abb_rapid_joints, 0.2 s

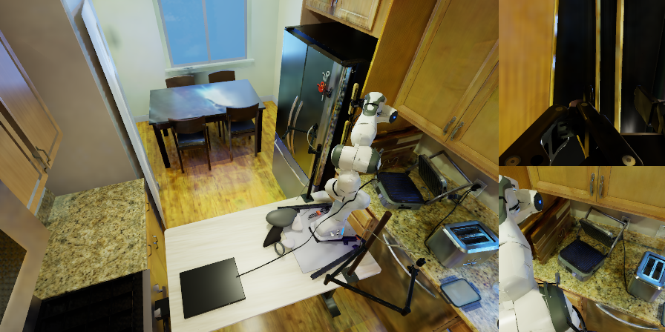R joints 35 -30 9 -127 87 134 -95, 300 491 611, 1 98 -19, -100 0 -8, 42. Camera -834 -745 1411, 23 70 -67, 95 -31 0
MoveAbsJ [34.6,-29.9,9.4,-126.7,86.6,133.8,-95.3], vmax, fine, tool0;
g_MoveTo 42.1;

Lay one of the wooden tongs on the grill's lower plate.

MoveAbsJ [35.4,-29.4,10.2,-126.5,88.6,136.4,-97.4], vmax, fine, tool0;
g_MoveTo 38.3;
